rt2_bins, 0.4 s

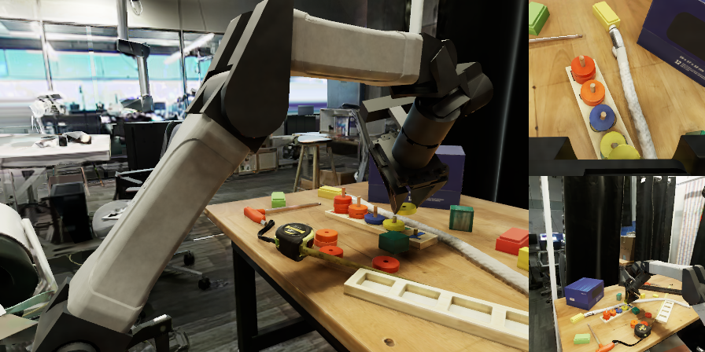R 520 12 60, 39 59 -71, 90 -40 17, 32. Camera 14 -326 234, 54 82 -20, 83 -55 -2

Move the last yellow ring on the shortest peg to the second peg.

0 128 132 120 126 128 132 194
